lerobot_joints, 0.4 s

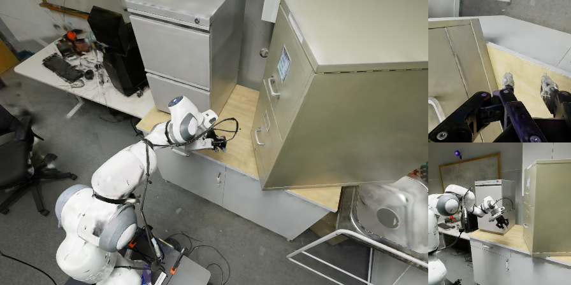R joints -6 5 8 -108 -36 119 2, 625 -97 212, 18 -49 -85, -21 82 -52, 32. Camera 108 -355 1104, 50 28 -82, 50 -87 0
{"j1.pos": -6.2, "j2.pos": 4.9, "j3.pos": 7.7, "j4.pos": -108.3, "j5.pos": -36.3, "j6.pos": 119.4, "j7.pos": 2.3, "grip.pos": 38}

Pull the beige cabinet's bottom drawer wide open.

{"j1.pos": -7.3, "j2.pos": 11.2, "j3.pos": 6.2, "j4.pos": -100.2, "j5.pos": -42.6, "j6.pos": 123.0, "j7.pos": -4.3, "grip.pos": 38}
